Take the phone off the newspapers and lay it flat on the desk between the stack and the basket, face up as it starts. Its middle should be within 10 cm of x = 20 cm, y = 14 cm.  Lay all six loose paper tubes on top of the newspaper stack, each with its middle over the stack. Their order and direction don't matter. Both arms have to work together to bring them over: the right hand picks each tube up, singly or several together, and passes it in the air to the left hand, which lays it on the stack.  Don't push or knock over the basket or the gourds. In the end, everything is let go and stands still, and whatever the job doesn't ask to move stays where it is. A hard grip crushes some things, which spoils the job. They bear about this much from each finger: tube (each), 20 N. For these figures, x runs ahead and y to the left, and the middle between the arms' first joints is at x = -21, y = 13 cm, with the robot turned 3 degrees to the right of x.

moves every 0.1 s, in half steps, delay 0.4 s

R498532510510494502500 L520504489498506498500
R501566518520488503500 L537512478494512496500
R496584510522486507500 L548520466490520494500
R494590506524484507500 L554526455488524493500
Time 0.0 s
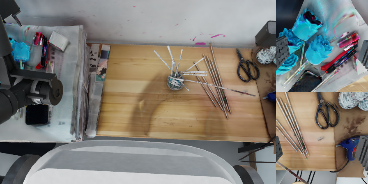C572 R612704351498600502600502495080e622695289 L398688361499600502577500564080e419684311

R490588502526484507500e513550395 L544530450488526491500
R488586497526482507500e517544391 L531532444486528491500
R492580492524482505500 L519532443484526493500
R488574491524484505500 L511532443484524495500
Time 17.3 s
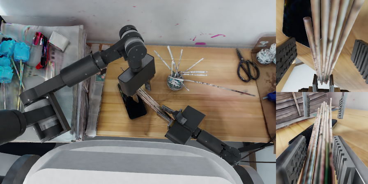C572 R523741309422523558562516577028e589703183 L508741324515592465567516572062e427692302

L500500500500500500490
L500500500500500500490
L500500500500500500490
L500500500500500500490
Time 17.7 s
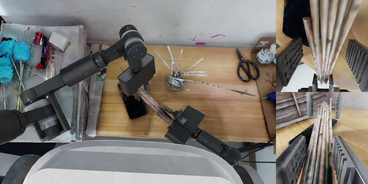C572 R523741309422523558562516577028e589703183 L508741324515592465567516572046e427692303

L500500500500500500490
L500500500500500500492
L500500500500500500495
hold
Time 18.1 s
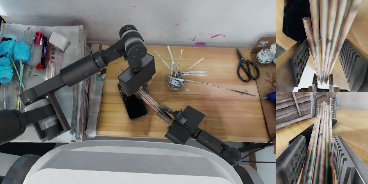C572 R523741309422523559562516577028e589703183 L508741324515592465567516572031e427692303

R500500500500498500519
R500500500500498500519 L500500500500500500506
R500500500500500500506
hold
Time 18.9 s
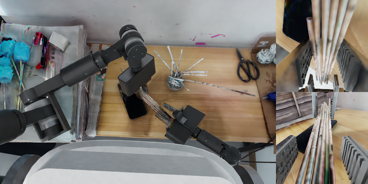C572 R523740309422522558562516577046e590703184 L508741324515592465567516572028e427692303

R531486475 L488492505500508500500
R539488472 L478482509500516502500
R537492474 L467472518502520504500
R533494476 L461466522502526504500
R527496481 L455464528500530506500
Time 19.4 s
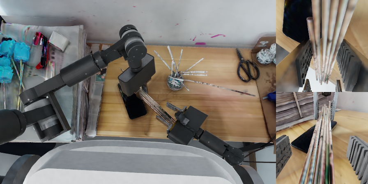C572 R527738306422522558562516577060e592702181 L507741324515592464569516570028e427691304

R523500485 L451460532500532506500
R514500491 L452458536500532506500
R504500498 L452460536500532506500
R502500500 L456460538502532506500
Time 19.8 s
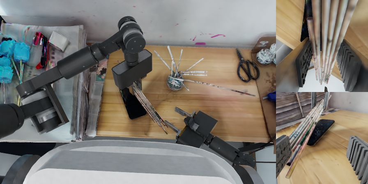C572 R534736302422522558562516577060e597700177 L499734327504593462581519555028e426686310

L460462536502532506500
L467466532500532506500e513470519
L471470529498532506500e519474513
L487472521496532504500
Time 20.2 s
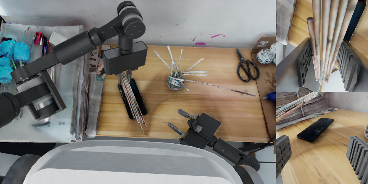C572 R535736301422522558562516577060e598699175 L488726334490592463592522532028e425678317

Re514500501 L497472520498532504500
Re514500501 L509466524498528504500
L517462525498522502500
L513476515500512500500e528482501
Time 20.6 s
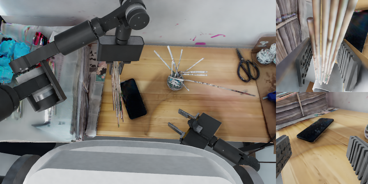C572 R536736301422522558562516577060e599699175 L482720340477591466596527507028e428670322

L504492506e514502493
L504500498
hold
hold
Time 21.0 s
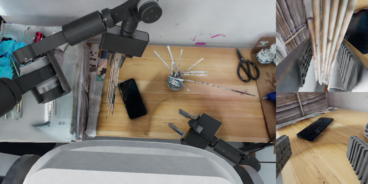C572 R536736300422523558562516577060e600699175 L484713345470590470595529491028e432663324

hold
L498496500500502498500e500506496
L494490504500508492500e499520488
L486484507497512486500e497538476
L470480507497512480500e496554464
L448480506495510478500e496566452
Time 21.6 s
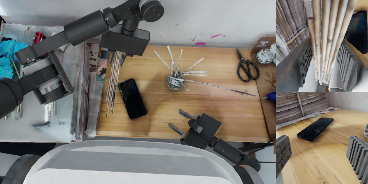C572 R536736300422523558562516577060e600699175 L483713344470590470595528490028e434665323

L422488502493504478500e497570442
L401498489491498480500e497572436
L386508469489490484500e497568432
L386514453487484487500e499560432
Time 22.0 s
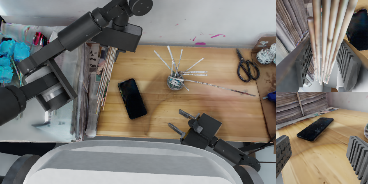C572 R536736300422523558562516577060e600699175 L476708347478593471597516480028e433674316

L397518443485484489500e499550440
L421518446488486493500e500536452
L452512462492490496500e501520470
L483506485496496498500e501508488
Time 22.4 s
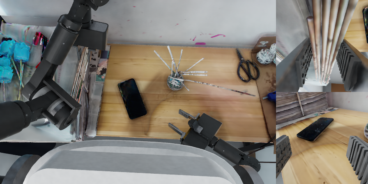C572 R536736300422523558562516577060e600699175 L451708342491593464599503484028e432687304

hold
hold
hold
hold
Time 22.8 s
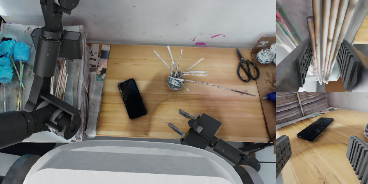C572 R536736300422523558562516577060e600699175 L440710335497590457600499490028e432693297

L500508500
L500516500
L500516498
L500512498e472510501
L498506500e472506505
L492504500
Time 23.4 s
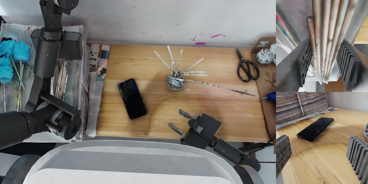C572 R536736300422523558562516577060e600699175 L440711335497590457600499491028e431694296

hold
hold
hold
hold
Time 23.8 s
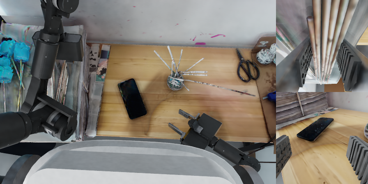C572 R536736300422523558562516577060e600699175 L440713334497590457600499491028e429695296

L500500500500500500514
L500500500500500500514
hold
hold
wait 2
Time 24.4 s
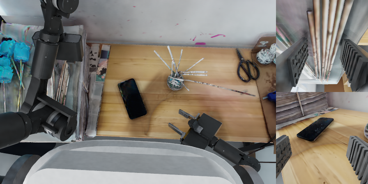C572 R536736300422523558562516577060e600699175 L440713334497590457600499491042e429695296

L502490504
L502480506
L504470508
L509464512e491482528
L515460513e489478533
L513458515
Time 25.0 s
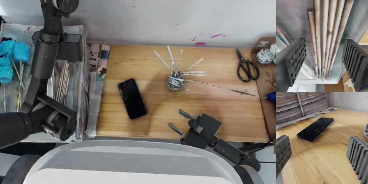C572 R536736300422523558562516577060e600699175 L440712335497590457600499490041e429694297

L517464515
L521470511
L512482505e493490516
L504494502e484498511
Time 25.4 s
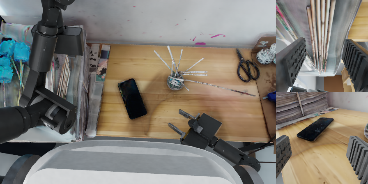C572 R536736300422523558562516577060e600699175 L442704337497590457600499491041e429690302

L496500502
hold
hold
hold
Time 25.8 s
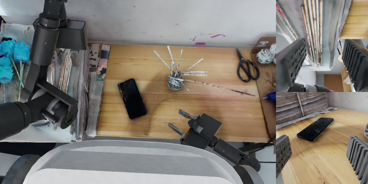C572 R536736300422523558562516577060e600699175 L445700338497590456600499491041e430687305

hold
hold
hold
hold
